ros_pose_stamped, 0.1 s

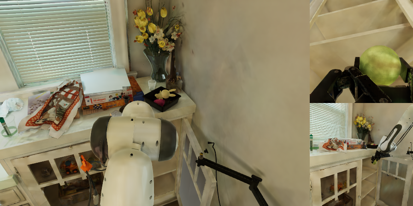R 592 -382 -149, 39 -20 -90, 48 88 1, 62. Camera -123 -2 718, 67 -46 -58, -57 -82 0
pose: {position: {x: 0.5923, y: -0.3824, z: -0.1492}, orientation: {x: 0.243, y: 0.944, z: -0.052, w: 0.217}}
gripper: {position: 0.0623}

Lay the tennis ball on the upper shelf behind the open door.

pose: {position: {x: 0.5985, y: -0.3789, z: -0.1847}, orientation: {x: 0.244, y: 0.940, z: -0.057, w: 0.232}}
gripper: {position: 0.0220}
